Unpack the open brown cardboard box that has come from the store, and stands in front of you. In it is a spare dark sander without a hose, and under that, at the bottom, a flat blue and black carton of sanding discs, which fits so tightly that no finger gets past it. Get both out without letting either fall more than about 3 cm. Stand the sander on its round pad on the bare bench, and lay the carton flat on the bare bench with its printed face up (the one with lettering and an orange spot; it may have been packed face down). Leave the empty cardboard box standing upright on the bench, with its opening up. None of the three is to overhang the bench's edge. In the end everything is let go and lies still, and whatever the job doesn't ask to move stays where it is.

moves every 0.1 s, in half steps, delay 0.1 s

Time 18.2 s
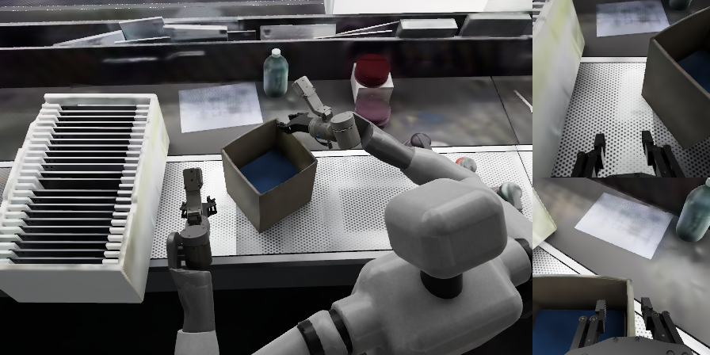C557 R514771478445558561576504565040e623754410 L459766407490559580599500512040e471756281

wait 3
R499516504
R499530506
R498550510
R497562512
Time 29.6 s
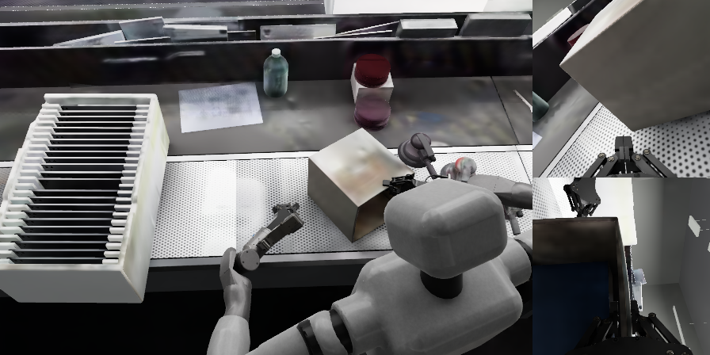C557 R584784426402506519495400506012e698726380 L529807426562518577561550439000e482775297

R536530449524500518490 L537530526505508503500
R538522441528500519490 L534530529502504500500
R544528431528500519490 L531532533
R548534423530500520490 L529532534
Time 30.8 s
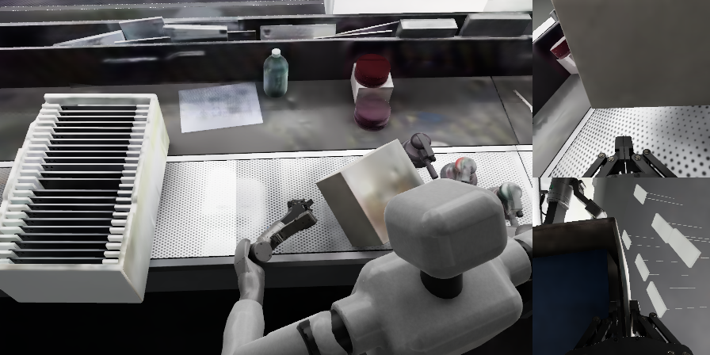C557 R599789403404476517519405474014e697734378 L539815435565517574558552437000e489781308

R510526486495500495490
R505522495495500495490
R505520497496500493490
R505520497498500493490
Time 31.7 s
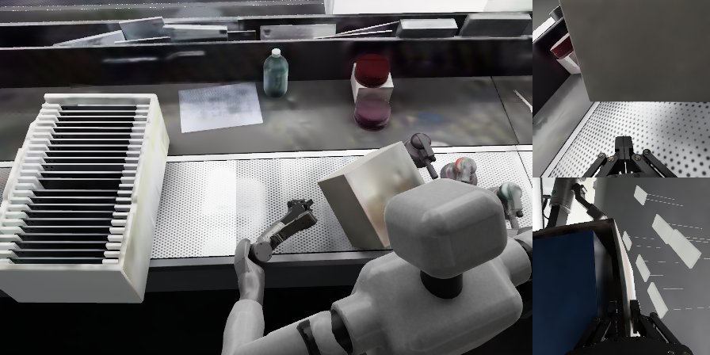C557 R600790402404477516519405475015e697734378 L539815435565517574558552438000e489781308

R505520497497500495490
R504520499498502493490
R502520499496502493490
R502520499496500493490
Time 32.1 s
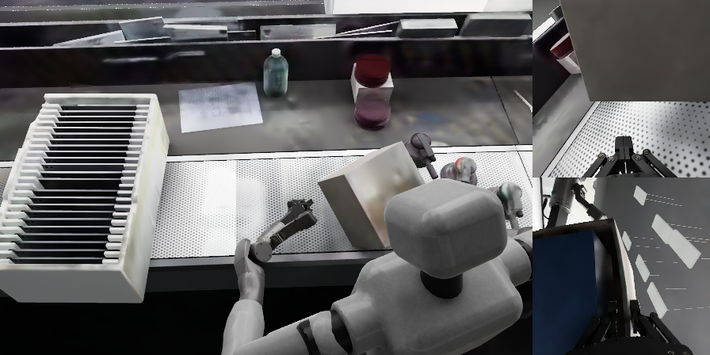C557 R600790401404476516519405474015e697734378 L539815435565517574558552438000e489781308

R504520499495500495490
R504520499497500495490
R501516502 L511504513
R499512506 L522508526
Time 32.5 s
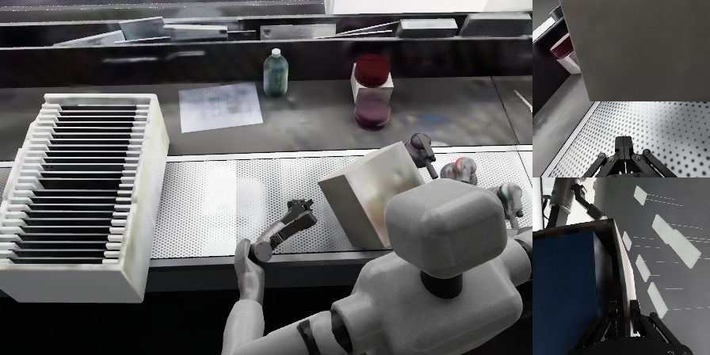C557 R600790402404476516519405475015e697734378 L540816436565517574558553438000e490781310

R496510509499502496490 L537512542499502498500
R493508511500502498490 L542516554
R493506513 L541514550
R493506513500500498490 L535510542498502500500
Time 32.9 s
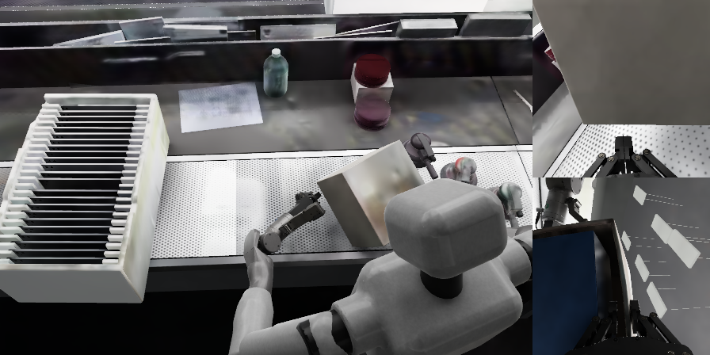C557 R599789403404476516520405474014e697734378 L548819445566517574558552437000e495783318

R496506507 L519500523
R499504504 L504488507
R502502499497500497514 L498492500
R503500497497500497507 L498496500
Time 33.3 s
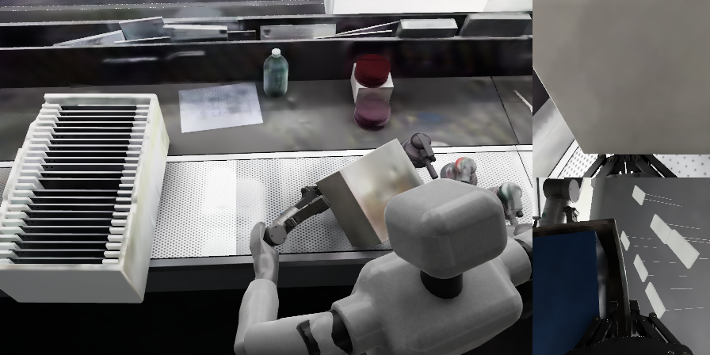C557 R598789404404476516519405474014e697734378 L550818448566517573557551436000e497783322

R503500497 L498498501
hold
R500498500500500502507
R500498500500500502507
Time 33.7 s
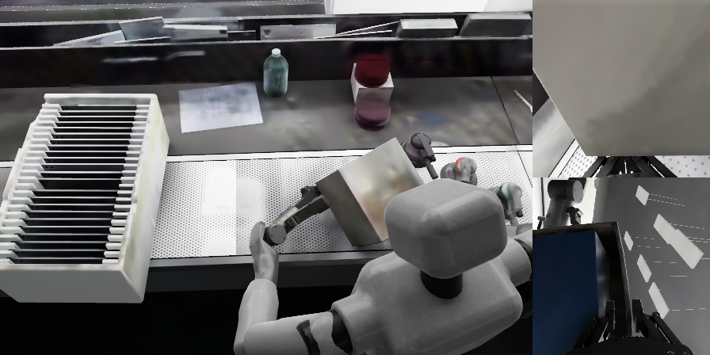C557 R598789404404477516518405475022e697733378 L550818448566518573557551436000e497783322

hold
hold
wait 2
R500500502 L500500502499500498500
R497500503 L499502504497500495500
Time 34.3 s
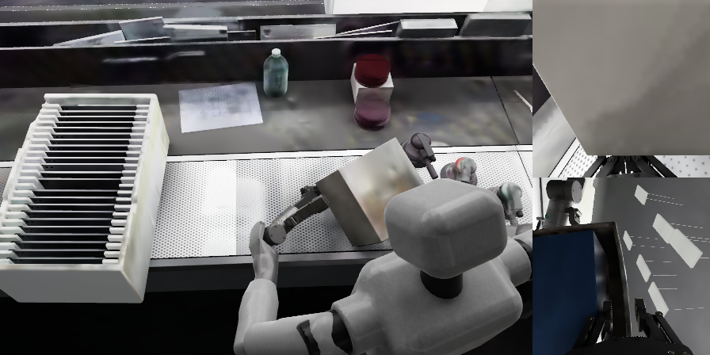C557 R598789404404477516519405475026e697734378 L550818448566517573557550436000e497783322

R497498505 L496512507494498492500
R496496509 L496520507492498492500
R493494511 L496524507490498489500
R494494509e504504491 L496526507490498489500
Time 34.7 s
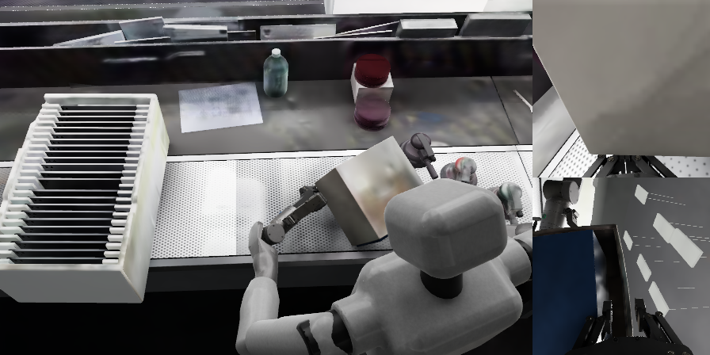C557 R598789405404477516519405475026e697734378 L549821450566517573561543434000e498784324

R494496507e504504491 L494528507490496491500
R495498505 L494528507490496489500
R495496505 L497524505490498489500
R496496507 L499522504492500492500
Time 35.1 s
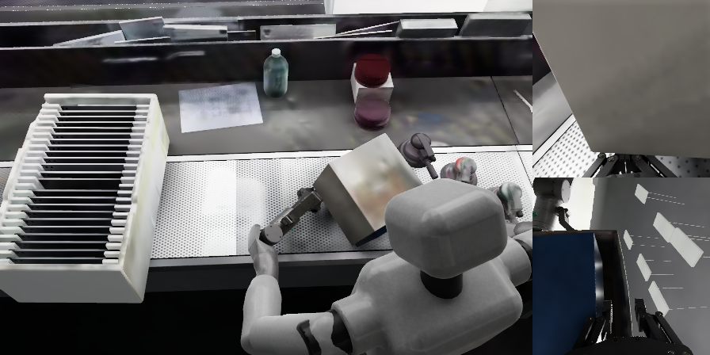C557 R597788406404477516519405475026e698734377 L548825451566517573565535433000e500784327

R497496503 L500514502495500495500
L500506500
R498498501490502489473
R500498502481502479473
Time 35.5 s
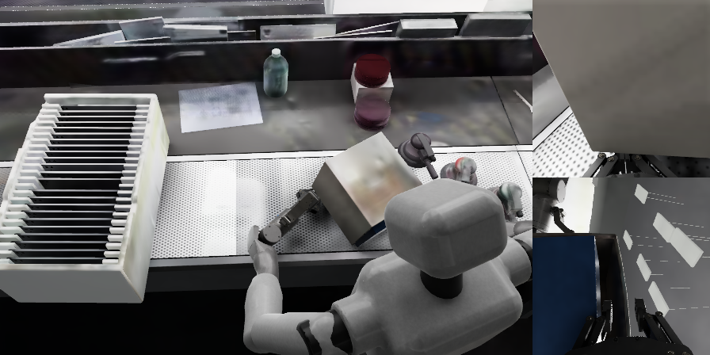C557 R596788408404480518515404478014e698731377 L548827451566518573566531432000e502784328

R503492497476502473486
R501492496472502470500
R501492494475500475500
R500490498479500478500
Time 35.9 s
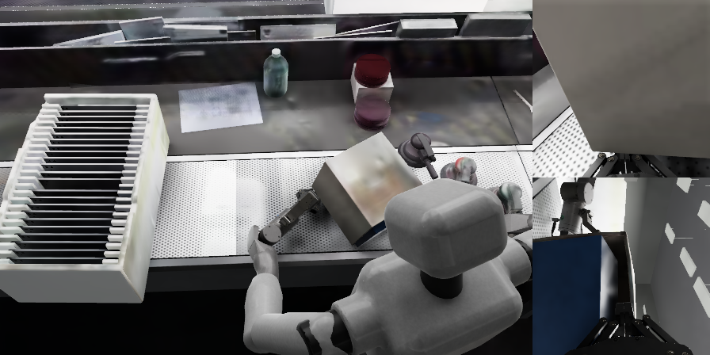C557 R597788407402504521495400497000e700718376 L548827451566517573566531432000e502784328

R500492500489500487500
R499490498
hold
hold
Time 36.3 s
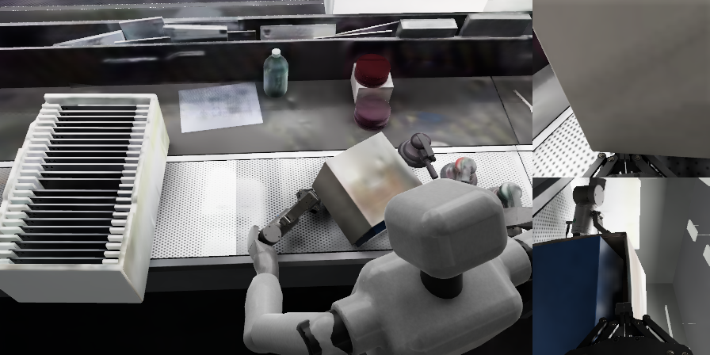C557 R597787407403510521490401503000e700712375 L548827451566517573567531432000e501784328

hold
R498504501500500494500 L497490505504498507500
R497506503499500489500 L493480513509498513500
R493506511498500485500 L488464522514498518500
R490508514495500478500 L482456529518496525500
